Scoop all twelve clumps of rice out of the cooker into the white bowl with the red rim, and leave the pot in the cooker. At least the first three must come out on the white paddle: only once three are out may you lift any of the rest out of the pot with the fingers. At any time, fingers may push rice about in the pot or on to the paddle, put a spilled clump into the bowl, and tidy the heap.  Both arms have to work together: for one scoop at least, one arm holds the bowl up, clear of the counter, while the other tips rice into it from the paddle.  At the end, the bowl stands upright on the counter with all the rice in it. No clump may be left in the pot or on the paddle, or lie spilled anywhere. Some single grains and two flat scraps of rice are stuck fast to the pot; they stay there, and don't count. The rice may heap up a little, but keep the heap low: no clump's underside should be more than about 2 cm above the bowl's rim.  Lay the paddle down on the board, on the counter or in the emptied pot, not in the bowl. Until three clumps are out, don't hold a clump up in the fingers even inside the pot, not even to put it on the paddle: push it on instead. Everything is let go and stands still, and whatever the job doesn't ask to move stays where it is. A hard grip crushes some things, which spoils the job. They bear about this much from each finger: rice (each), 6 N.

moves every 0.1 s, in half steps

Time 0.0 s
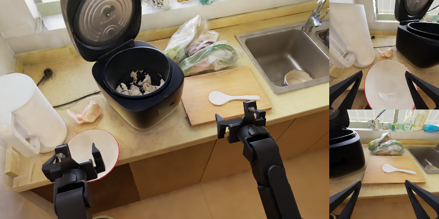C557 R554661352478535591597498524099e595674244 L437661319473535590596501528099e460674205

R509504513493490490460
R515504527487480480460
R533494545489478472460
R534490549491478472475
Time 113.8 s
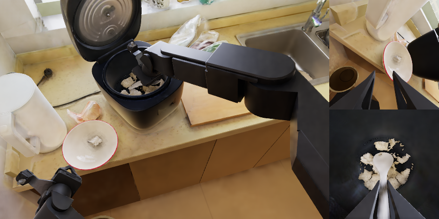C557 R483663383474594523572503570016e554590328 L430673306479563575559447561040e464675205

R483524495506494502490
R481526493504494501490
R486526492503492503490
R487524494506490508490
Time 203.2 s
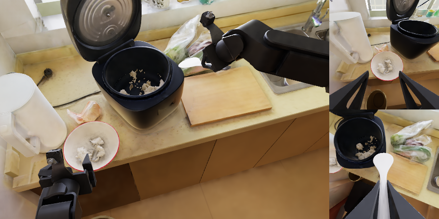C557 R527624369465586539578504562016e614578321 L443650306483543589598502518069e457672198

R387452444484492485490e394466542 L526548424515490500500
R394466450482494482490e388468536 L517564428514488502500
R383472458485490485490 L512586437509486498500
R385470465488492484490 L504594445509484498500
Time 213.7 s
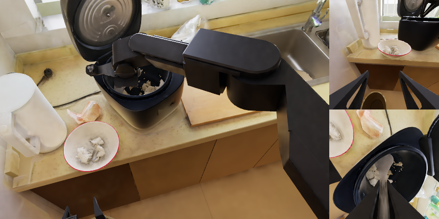C557 R470649373486594532490467594016e542579325 L444675285466525591594501535070e479664166

R522518511493498508490
R521522508493498508490
R522524509493500508490
R524528505494500507490
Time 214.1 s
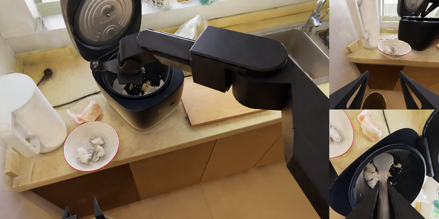C557 R471649375478593529490468594016e545579326 L444675285466525591594501535070e479664166

R520536502493500502490
R515538498492500498490
R510538501492502498490
R508530502496504499490
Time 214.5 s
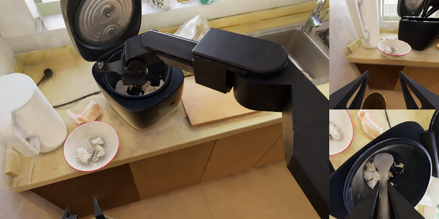C557 R473652375478594527489470595016e546581326 L444675285466525591594501535070e479664166

R504532495
R505536491
R507538492
R508538494493500494490
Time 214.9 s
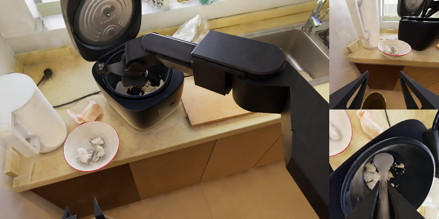C557 R473654375478594526490471595016e545582326 L444675285466525591594501535070e479664166

R509536496492502491490
R510532503494504492490
R514530502496504493490
R516528503498504493490
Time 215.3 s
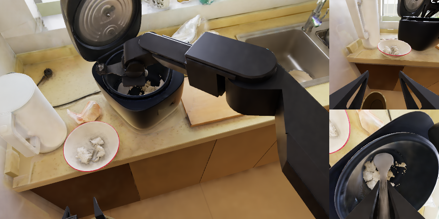C557 R473655377482595526490472595016e542583325 L444675285466525591594501535070e479664166

R511526497497502497490
R507526492
R507526492
R507526492
R507524492
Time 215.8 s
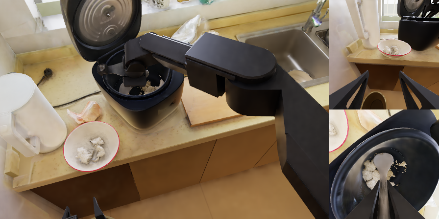C557 R474657377482595525490473596016e542584325 L444675285466525591594501535070e479664166

R506520493
R505512497
R503508497
R502506499
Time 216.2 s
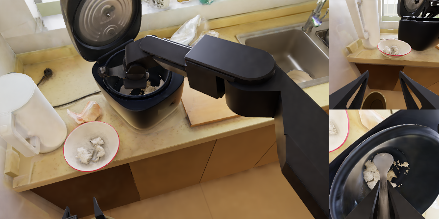C557 R474658376483595525490473596016e542585325 L444675285466525591594501535070e479664166

R502504499
hold
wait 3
R511500505499500498490
R520500510
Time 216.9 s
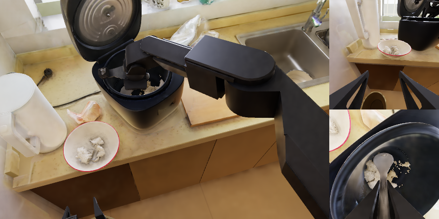C557 R475659375483596523489474596016e542585325 L444675285466525591594501535070e479664166

R527498514503502497490
R535498516505504497490
R545498517
R543496519506500500490
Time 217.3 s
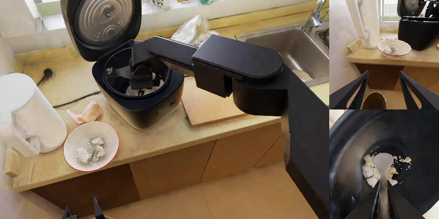C557 R480660377485596525491473596016e546585326 L444675285466525591594501535070e479664166

R525492514
R511488505
R499456498494514513490
R498426493486528525490
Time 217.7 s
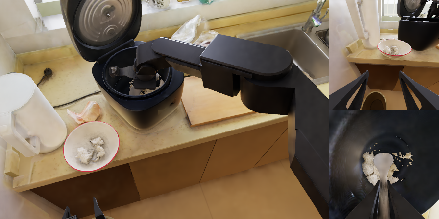C557 R482659376483596523499476597016e552585328 L444675285466525591594501535070e479664166

R503410490485536529490
R505404491491540524490
R493404479493538523490e566490509
R490408470496536522490e557496506
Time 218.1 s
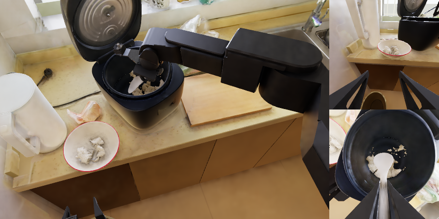C557 R485645375477595522534486593016e564583330 L444675285466525591594501535070e479664166

R488412463493538523490
R494422455491538518490
R489416451492538514490
R487412444491534510490
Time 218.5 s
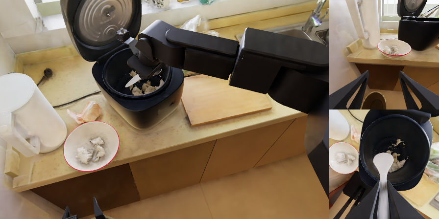C557 R485635366478595520564498577016e569582330 L444675285466525591594501535070e479664166

R479410438492520500490
R471410429490510491490e464416489
R461418420489504488490e446406484
R466424424493500481490
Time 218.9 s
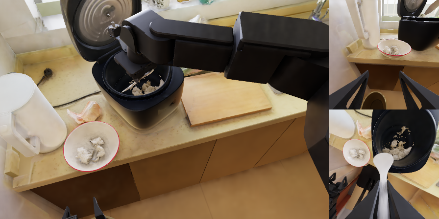C557 R483623352488599510572502569016e564571329 L444675285466525591594501535070e479664166

R479452457496500491490
R484474489
R496484501
R497484503
R497484503
R497484503
R499484504
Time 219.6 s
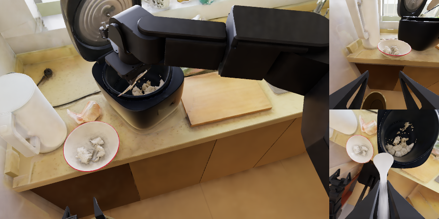C557 R481620348491599509572501570016e560567328 L444675285466525591594501535070e479664166

R499486502
R498490501
R498496499
hold
hold
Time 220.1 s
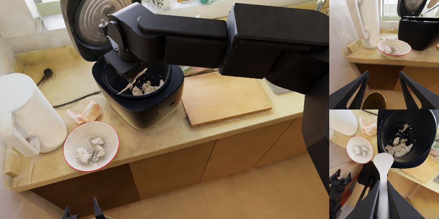C557 R481618348490599510572500570016e561566328 L444675285466525591594501535070e478664167

R526500510505502506490 L502474513496504499481
R554500522509504511490 L504448528490510497481
R578502531509506511490 L503414540496512499490
R582506532509508511490e595492503 L504406545498512501500
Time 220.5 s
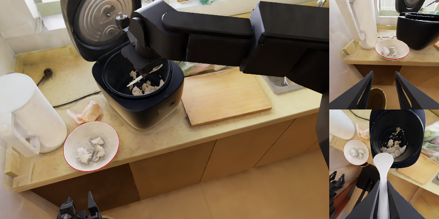C557 R490617353483597517574502567016e572567329 L444669290472535589595501530049e473667173

R573510521509504513490e586492498 L509416542494512498500
R577510520510502507490 L507416542496512499500
R577502529511506512490 L505422547498510499500
R575506528511506512490 L507432556498510501500
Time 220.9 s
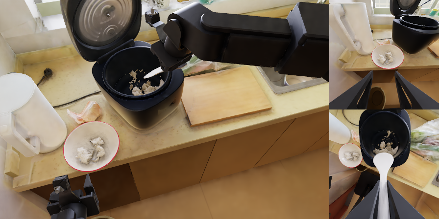C557 R503617358475594525576502565016e589567328 L445656299479543588597501523050e464671187

R572508523511504512490 L510440559498508499500
R571526523509502511490 L509448563498506499500
R571534523507502512490 L510460567496506499500
R572534525507504512490 L509470569496506499500
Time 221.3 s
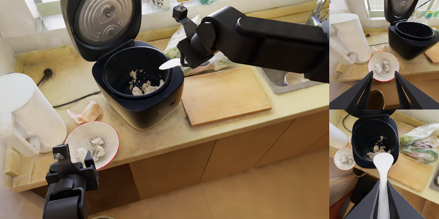C557 R516618364467588534577504564016e604571325 L446646311483545588598501519050e458673207

R570536531509504511490 L507478569495504496500
R568540530511502512490 L509482569493504496500
R563542527510502509490 L512480568495504496500
R547536516503504505490 L514488546
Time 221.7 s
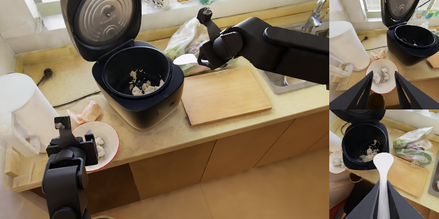C557 R528623370461582541577504564016e616577320 L446641323484548586599502517050e454672223

R535528514503502505490 L514494537495502494500
R529524515505500506490 L513496535495502496500
R543530519503504503490 L514490539
R539528516501504502490e527530485 L514492531497502495500
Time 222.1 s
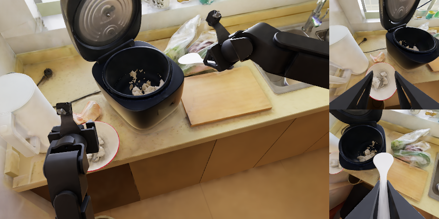C557 R531625372457578544575505565016e621579318 L446639329485551585599502516050e453670231

R530524513501504502490e522528490 L514500523495502494500
R526522512 L512496522e495492524
R528522512502504501490 L513498518e493494519
R527518516 L511500518496504499500
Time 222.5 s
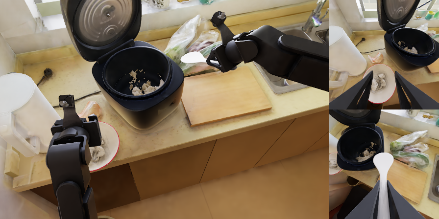C557 R534626373455576546575505566016e624582316 L447638332486552584599500516050e452669235

R528524512499504502490 L504498516
R526522512 L502498515
R524522509 L504502509
R519518507 L505504504
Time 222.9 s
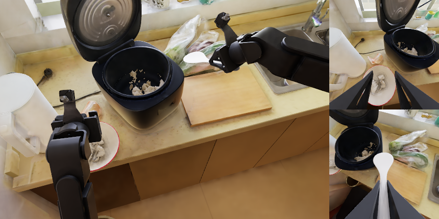C557 R536627374454576547575505566016e625583315 L447637334487552584599500515050e451668237

R515516506 L504502501
R513514506 L504502501
R513516506 L503502503
R513516504 L503502503
R512512503 L504502501
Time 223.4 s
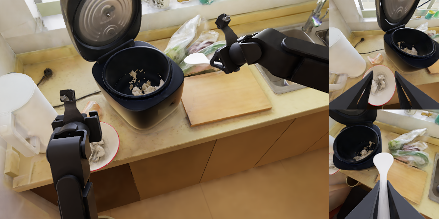C557 R537629375455576546576506565016e625583315 L447638334487553584599500515050e451668238

R508504502
R503500503
hold
hold
L509500511498504499500e497496510
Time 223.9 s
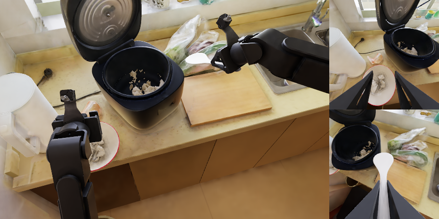C557 R537629375455576547576506564016e626584315 L448638335487553584599500515050e451667239

L531500536495510494500e491486533
L559500569491516489500e483470566
L583502595484522489500e476452591
L599508606478526491500e473434609
